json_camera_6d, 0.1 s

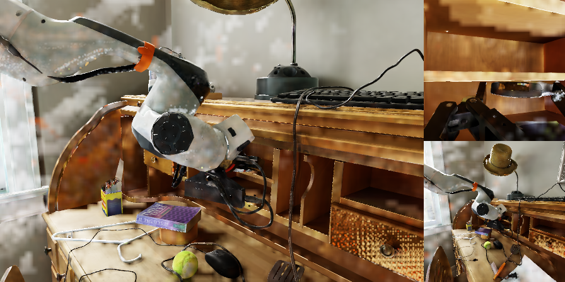R 80 63 751, 44 23 87, -88 -10 47, 73. Camera 453, 1 -98 -18
{"arm": {"position": [0.080, 0.063, 0.751], "rotation": [-0.200, 0.967, -0.159, -0.878, -0.104, 0.468], "gripper": 0.073}}

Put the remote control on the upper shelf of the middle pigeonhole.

{"arm": {"position": [0.094, 0.061, 0.747], "rotation": [-0.222, 0.967, -0.126, -0.814, -0.112, 0.570], "gripper": 0.073}}
